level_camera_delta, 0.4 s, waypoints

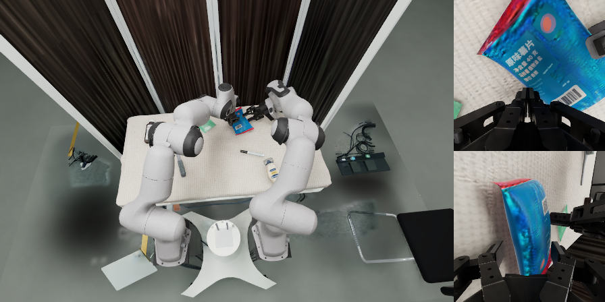R 102 1189 865, -82 56 -14, -55 -83 -9, 59. L -2 1191 825, 8 100 1, 93 -7 -36, 2. Camera 1235, -2 89 46, 100 2 0

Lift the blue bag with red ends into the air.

R469499495500502500498 L499502501499501500498
